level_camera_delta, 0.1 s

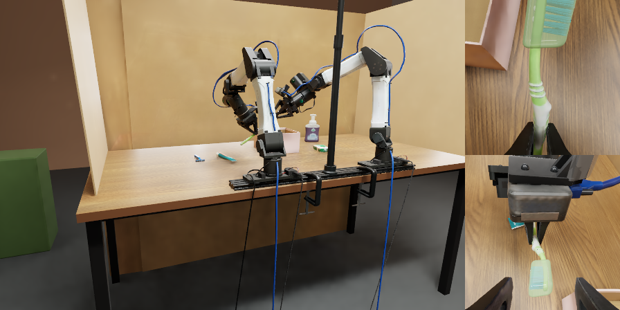R 197 136 1373, -84 54 -10, -21 -14 97, 48. L 104 214 1351, 54 82 19, 34 -1 -94, 10. Camera 337, 0 23 97, 100 0 0

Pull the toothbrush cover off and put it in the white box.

R481533499496501495499 L500500500500500500490
